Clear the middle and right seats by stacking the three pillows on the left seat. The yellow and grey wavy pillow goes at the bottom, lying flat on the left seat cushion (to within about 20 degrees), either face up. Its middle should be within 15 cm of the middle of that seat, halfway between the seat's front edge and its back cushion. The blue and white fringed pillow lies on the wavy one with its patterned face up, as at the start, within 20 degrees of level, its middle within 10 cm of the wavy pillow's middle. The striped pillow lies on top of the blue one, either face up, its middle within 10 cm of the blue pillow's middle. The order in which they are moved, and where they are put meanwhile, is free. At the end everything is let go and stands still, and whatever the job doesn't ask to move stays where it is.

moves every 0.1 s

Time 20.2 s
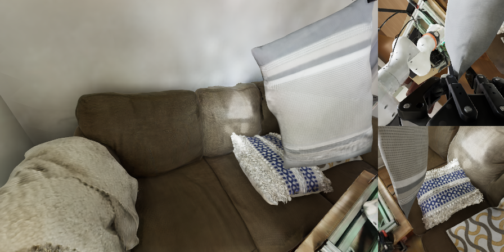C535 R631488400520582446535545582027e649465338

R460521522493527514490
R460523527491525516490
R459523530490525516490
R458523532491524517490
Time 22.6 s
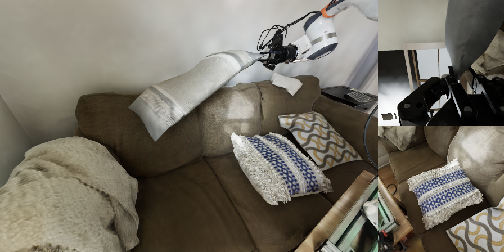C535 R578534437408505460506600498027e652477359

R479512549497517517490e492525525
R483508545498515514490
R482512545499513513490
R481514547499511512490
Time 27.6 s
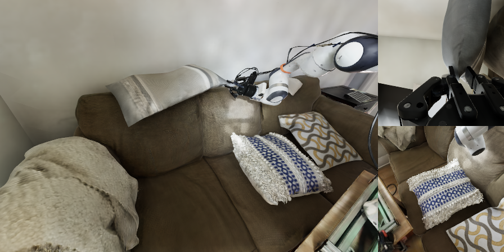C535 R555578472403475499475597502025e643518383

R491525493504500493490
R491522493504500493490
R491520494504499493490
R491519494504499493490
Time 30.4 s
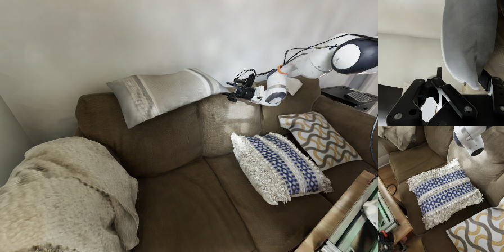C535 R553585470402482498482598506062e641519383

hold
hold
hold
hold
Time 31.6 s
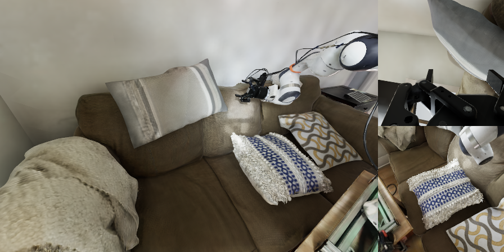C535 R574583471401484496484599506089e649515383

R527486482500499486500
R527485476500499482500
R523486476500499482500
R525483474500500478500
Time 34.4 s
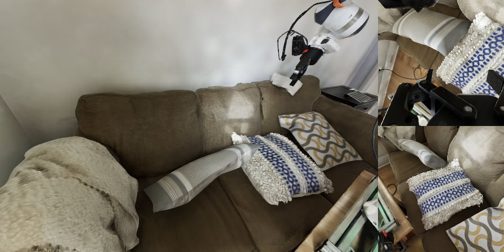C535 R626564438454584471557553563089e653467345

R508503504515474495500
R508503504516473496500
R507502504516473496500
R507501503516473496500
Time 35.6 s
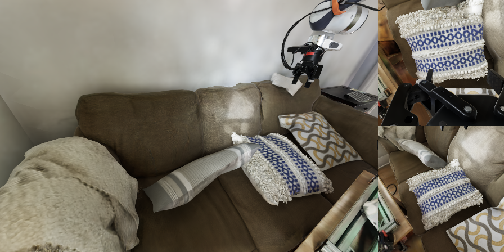C535 R641569440492598483495516599089e653464337

R506501493515472497500
R506503493513472497500
R507505494512471497500
R509510496508471496500
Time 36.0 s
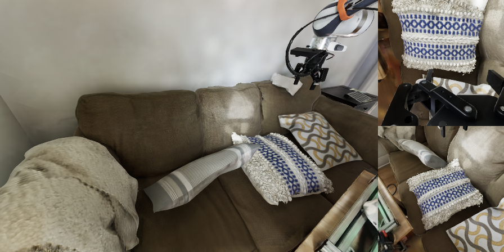C535 R646570439502600492471508595089e654462333

R510514498505470495500
R511518501502471494500
R513521504500471493500
R514525507499471492500
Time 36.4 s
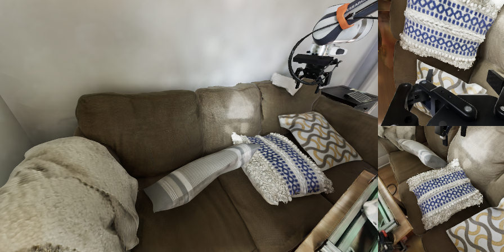C535 R651575438511599494447511584089e654462333

R515527510498471491500
R516529512497471491500
R516529513496471491500
R517528513496471491500
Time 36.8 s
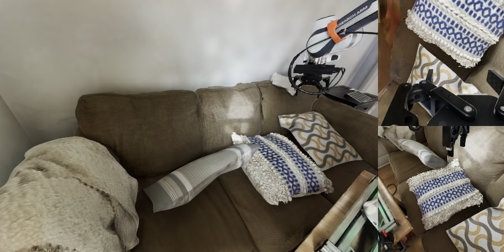C535 R658583439524597493429522567089e652464338

R518526515496471491500
R518526515496471491500
R518525515496472491500
R518526515496472491500
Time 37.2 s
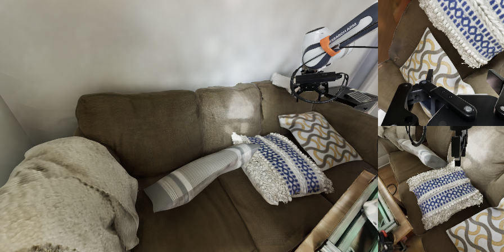C535 R665590442536593495418535546089e649467343

R518526514496471491500
R519528514495471491500
R519530513495471491500
R521534513496474492500
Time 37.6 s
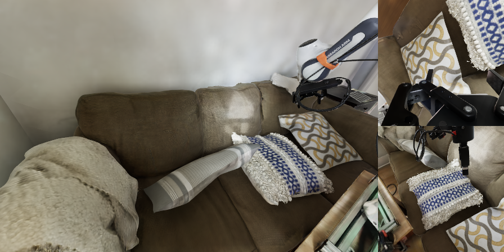C535 R672598445548588501414546522089e647471349

R523537513497477492500
R524537513497480493500
R524538514498482493500
R523539515499484494500
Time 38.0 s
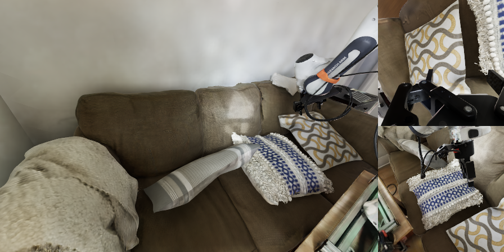C535 R682608447555583507417555506089e645476356

R523539516500486494500
R516530514500489496500
R516530516501491495500e494524523
R517531519502491495500
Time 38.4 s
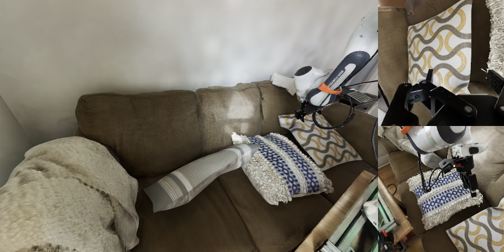C535 R690618449560579510421561497089e644482362

R519533521503490495500
R516530519502492496500
R514528517502492496500
R510524517502493497500
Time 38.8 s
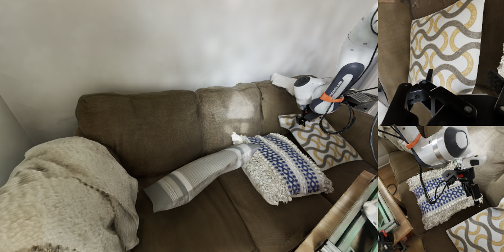C535 R696626451564576514424565493089e643489368

R508521517502493497500
R505518516502493498500
R503515515502494498500
R501512513502494499500
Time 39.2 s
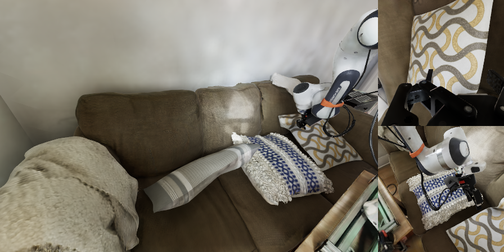C535 R701632452566574516427568490089e641495372

R499509512502495499500
R498508512502495499500
R498507511502495500500
R497507511502495500500
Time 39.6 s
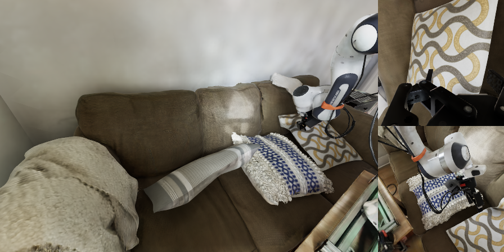C535 R703635454567572518428569489089e641498374

R496505510502495500500
R494503509502496500500
R492501509502496500500
R491500508501496501500
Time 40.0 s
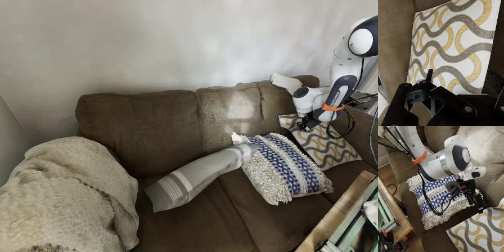C535 R704636454567572519429570489089e640500375

R491500508501497501500
R491499507501497501500
R493499506501497501500
R495500504
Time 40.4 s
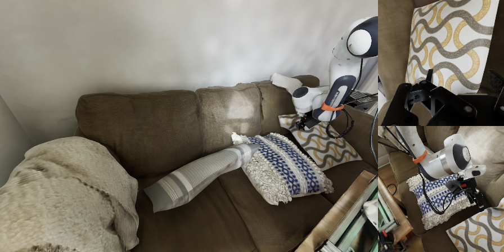C535 R702636456566572521429569488089e639500375

R498501501
hold
hold
hold
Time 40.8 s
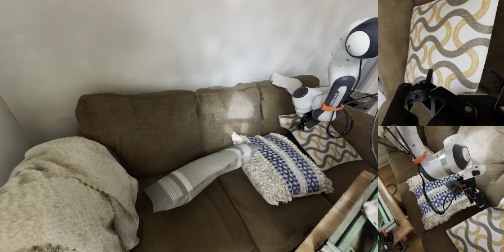C535 R702636456566572522429569487089e639500375

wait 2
R487481494497499507500
R475463488494497514500
R464445481490495521500
R458432473488494525500
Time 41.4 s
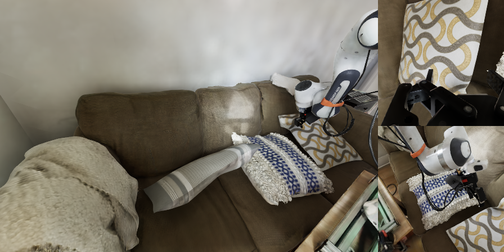C535 R695630457557580521422560483089e644493371

R469442474490495520500
R468446468490496520500
R462454462489497521500
R454464460488498522500
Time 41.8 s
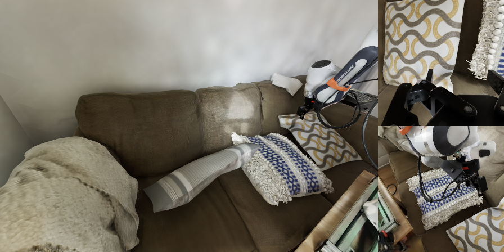C535 R686616453538591517411541477089e655478360

R452469460489498522500
R461475465491498518500
R462482465492499518500
R461487465492500519500
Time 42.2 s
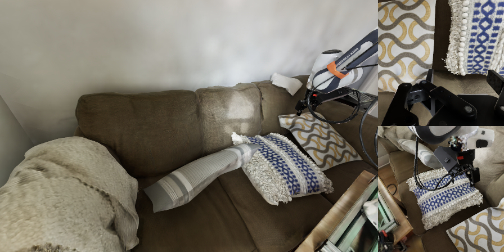C535 R673610447519598511405521476089e659471352

R466490468492500517500
R463489468492500518500
R460489468492501519500
R465489471494500517500
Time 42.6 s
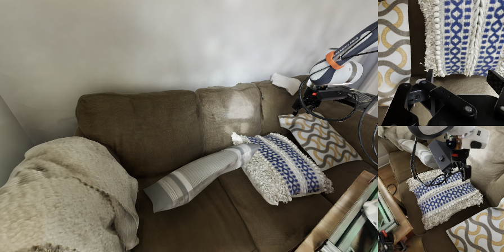C535 R662610441501600505402502479089e661469349

R462488470494500518500
R459487468494500519500
R464488471494500517500
R462487471494500518500
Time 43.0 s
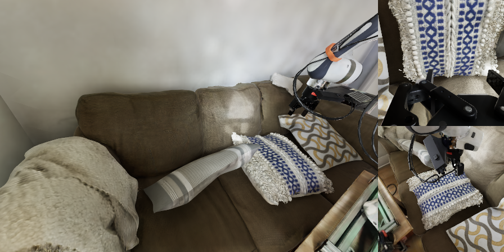C535 R651609436484599501403485482089e661468347

R459486470494500520500
R463487472495500518500
R462486472496500518500
R462486473496500518500
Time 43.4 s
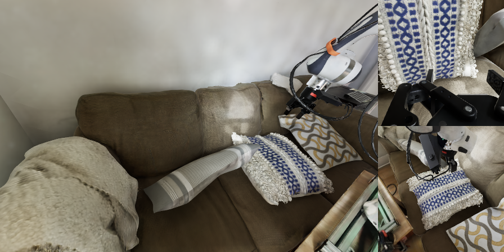C535 R640608430468595497406467487089e661467346

R463486474496500518500
R473487479497499513500
R477487481498499512500
R478487483499499511500
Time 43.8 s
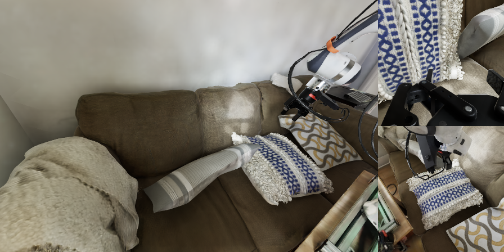C535 R634608427458590494410457490089e662467345

R478487483499499511500
R480487484499499510500
R482487485499498509500
R484487486500498509500
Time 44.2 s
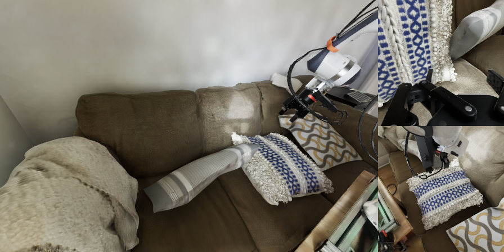C535 R629607425451587493414450492089e662467345

R485488487500498508500
R485488487500499508500
R485488487500499508500
R488488488500498507500
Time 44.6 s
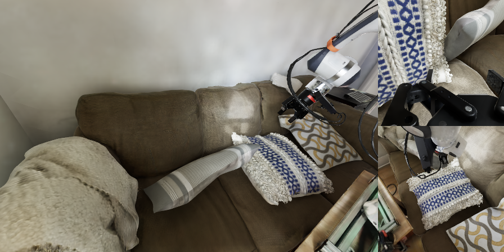C535 R626607423447584493416446493089e662467345

R491488490501498506500
R492488491501498505500
R493489492501498504500
R493489492501498504500
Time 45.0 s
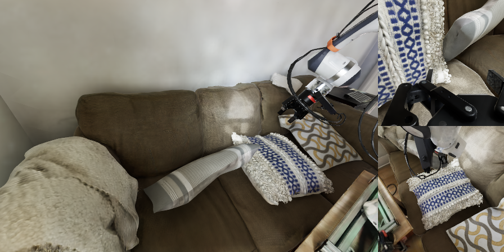C535 R626607423446584493417445493089e662467345

R493489492501498504500
R495490493501498503500
R497492494
R499495496
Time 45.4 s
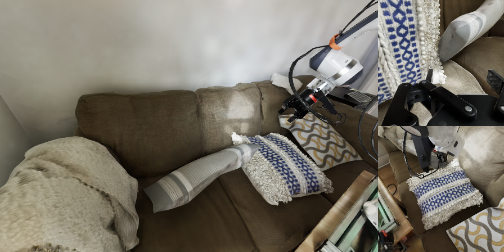C535 R624604421443582492418443492089e662466343

R499498498
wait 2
R500502501
R500501502
R500501502
R500501502
R500501502
R500501502
R500501502
R500501502
R500501502
R500501502
R500501502
R500501502
R500501502
R497508497494503505500
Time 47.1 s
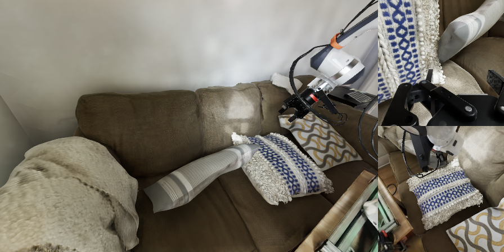C535 R624604420443582492419442491089e662466343

R494514493489506509500
R492519489485508512500
R491522489482510514500
R489523490481510515500
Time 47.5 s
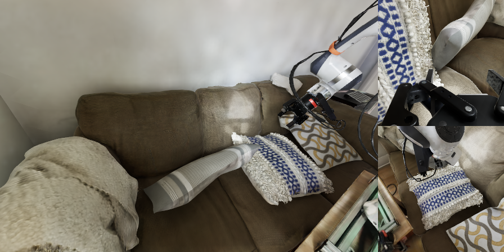C535 R622607417435575487424435502089e664469348

R488522490481511515500
R488522491481511515500
R488521490480511515500
R488520490480510515500
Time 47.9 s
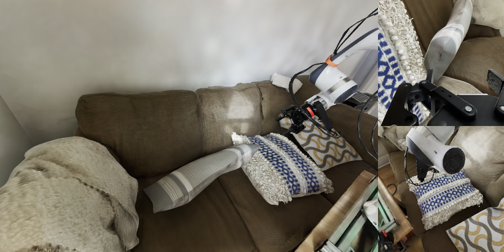C535 R619614413423561482437426522089e670476357

R488520490480510514500
R488521491480510514500
R488521491480510514500
R489520491480510514500
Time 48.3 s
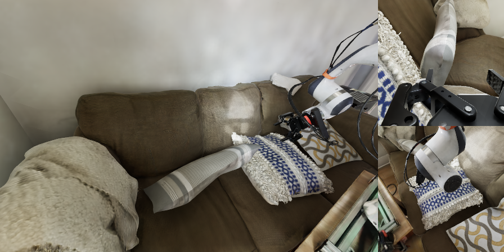C535 R615621408412543480453423543089e676486366

R490517492482509513500
R492515494484508511500
R494509497489505507500
R495507498490504505500
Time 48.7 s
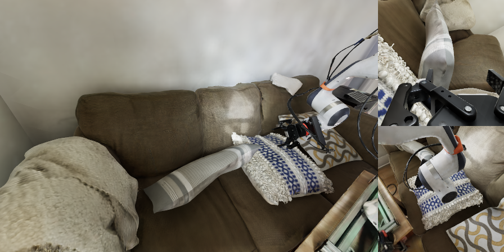C535 R613625406406531482465424555089e681495371

R495504498491504505500
R495504497490504505500
R495505496490504505500
R496507495490504505500
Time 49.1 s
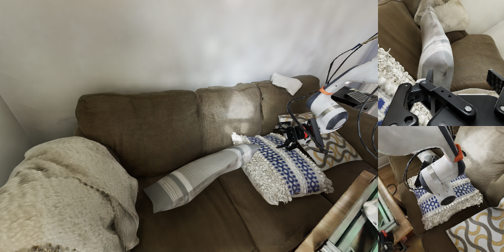C535 R612627405405525484470426561089e683499373

R497506496491503504500
R498504497493502503500
R499501499495501502500
R499499499495501501500
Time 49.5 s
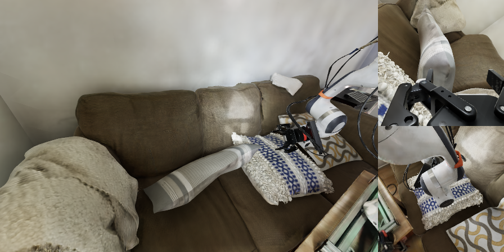C535 R611628405403521485474427564089e685502374

R499498499496500500500
R499498499496500500500
R499499499497500500500
hold
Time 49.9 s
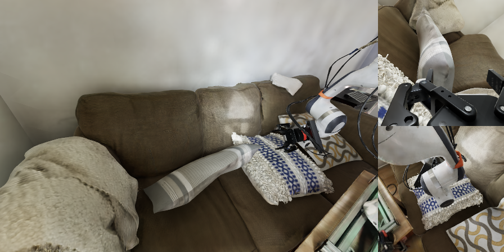C535 R611628405403520485475429566089e685502374

hold
R500501498
R500501498
R490510493503505500500
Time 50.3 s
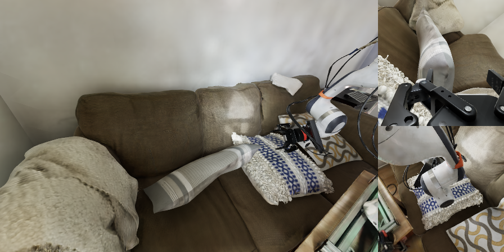C535 R611628405403520485475430567089e685503375

R481519489507510501500
R473528483511514502500
R470533478512515502500
R477526481510511501500
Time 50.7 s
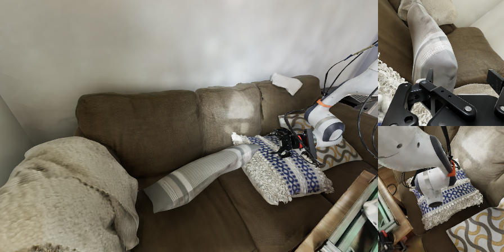C535 R604634402401517499486425564089e685507376

R478520487508508500500
R480513494507506499500
R480510498507505498500
R484507498506504498500
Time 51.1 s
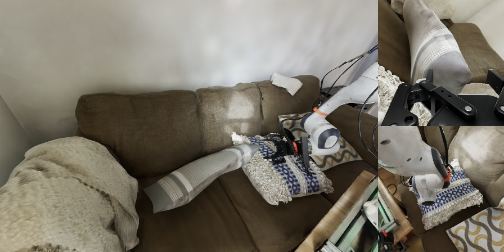C535 R598639400401515506491422562089e686512379

R486505498504502498500
R488504497503501498500
R489504498503501497500
R489505499503501497500
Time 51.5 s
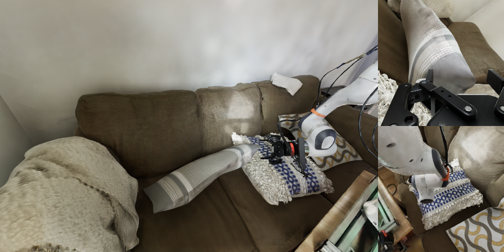C535 R594639400401515507493422562089e686514379

R488505498503500497500
R488505498503500497500
R488506498503499497500
R491506498503499497500
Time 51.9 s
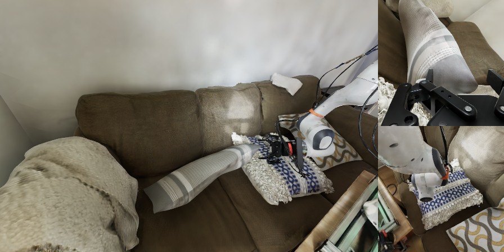C535 R592639400401514508493422562089e685514379

R493506499504499497500
R495506499504500497500
R496505499503500497500
R497505499503500497500
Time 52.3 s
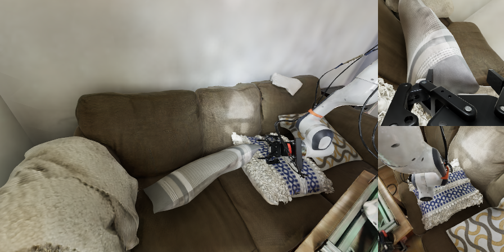C535 R591639400401515508493421561089e685515380

R497505499503500497500
R497503499503500497500
R498502499
hold
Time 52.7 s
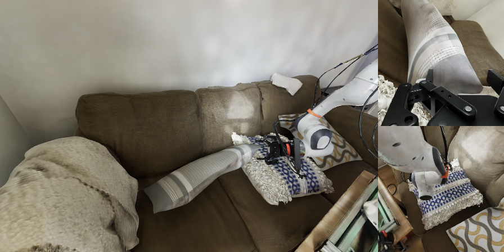C535 R590641400402517508491420559089e685515380

R501499498
R501499498
R501499498
R501498499
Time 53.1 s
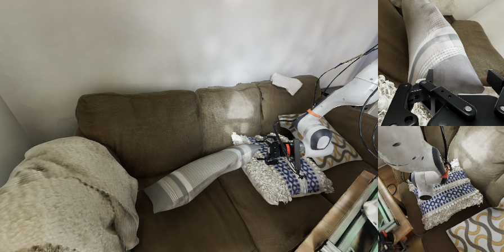C535 R590641399402517508491420559089e685515380

R502498500499500501460
R502498500499500501460
R502498501500500501460
R501498500500500501460
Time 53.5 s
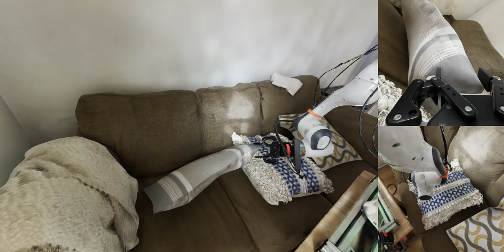C535 R590641400402517508491420559060e685515380

R501498500499500500460
R500499499499499500460
R499497503500500501460
R499496506501500502460
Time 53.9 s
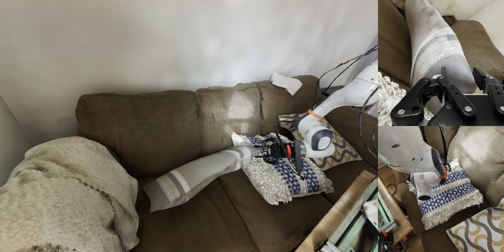C535 R590642398402518508490420560049e685515380

R500496507501500502460
R500496506501500502460
R500496506
R500496506
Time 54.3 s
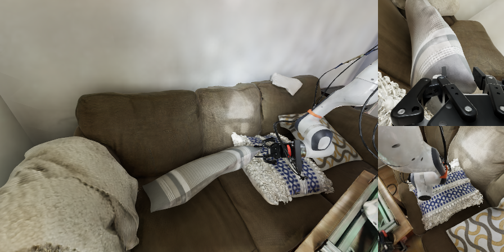C535 R590642398402518507489420559049e685515380

R500496506
R500496506
R500496505
R500497505
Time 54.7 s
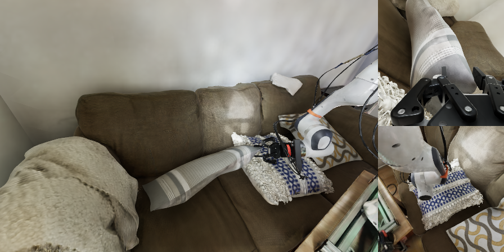C535 R590641398402518507490420559048e685515380

R500497505
R500497505
R500497505
R500497505
R500497504
R500497504
R497494495504501500490
R494490486507500499490
R492486478510499499490
R490482471513499498490
R488478466515499497490
